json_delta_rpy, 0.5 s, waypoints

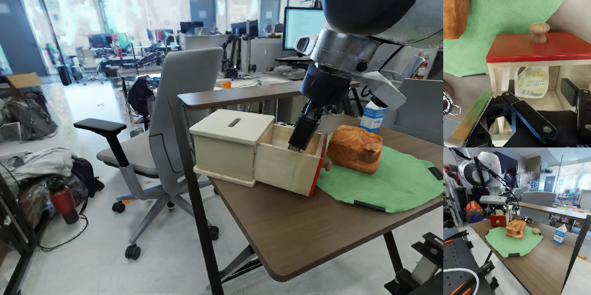R 584 176 71, 20 18 -96, -67 74 0, 68. Camera 265 454 281, 84 -31 -46, -36 -93 -2

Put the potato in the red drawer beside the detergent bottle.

{"arm": {"position": {"x": 4.7, "y": -21.8, "z": 55.6}, "rotation": {"roll": 0.7, "pitch": -0.4, "yaw": -0.3}, "grip": 0.81}}
